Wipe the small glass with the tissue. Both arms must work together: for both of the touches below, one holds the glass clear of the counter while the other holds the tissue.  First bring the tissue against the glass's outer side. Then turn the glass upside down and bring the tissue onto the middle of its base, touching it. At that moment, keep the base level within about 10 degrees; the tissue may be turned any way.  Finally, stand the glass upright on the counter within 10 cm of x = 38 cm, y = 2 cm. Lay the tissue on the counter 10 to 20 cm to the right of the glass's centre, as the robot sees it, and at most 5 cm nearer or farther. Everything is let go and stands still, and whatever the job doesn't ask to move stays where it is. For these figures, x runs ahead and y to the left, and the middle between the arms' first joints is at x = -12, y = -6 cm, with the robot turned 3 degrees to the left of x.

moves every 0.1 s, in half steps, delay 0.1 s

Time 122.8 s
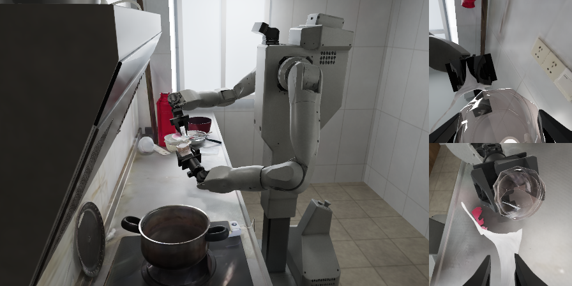C520 R464638647529569434404524482022e526614756 L462645622445462574417533455069e581640525

R499544544494506505500 L509512502532502429490
R505554514491508506500 L513522500533502427490
R511558498492506504500 L514522498533502427490
R509560494492506504500 L514526498533504427490
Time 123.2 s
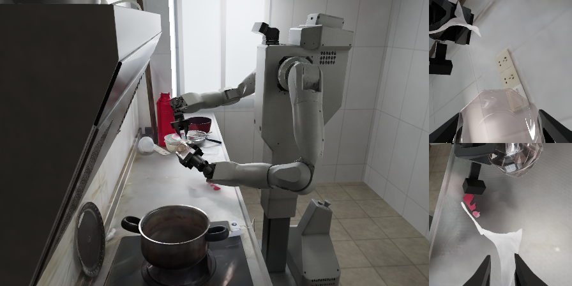C520 R463648653522568430403518487022e533615762 L462647621428478566448580470069e588639523

R506556492491508506500 L514526498535504428490
R503556492490508507500 L512526497535502428490
R508556493490508507500 L512528497533502430490
R507558490491508506500 L515540494533504430490
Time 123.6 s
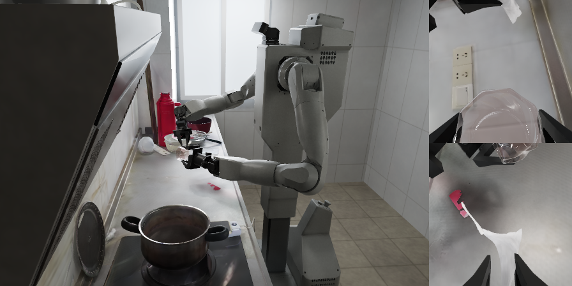C520 R463660652514565425401512492022e540620762 L462651619422502563497600494069e593639522

R507556490491508506500 L514552488535504428490
R504554491490508507500 L515560484535502428490e517506508
R503554492490508507500 L515560484533502430490e513508510
R505556494491508506500e535534484 L513562490536502429490
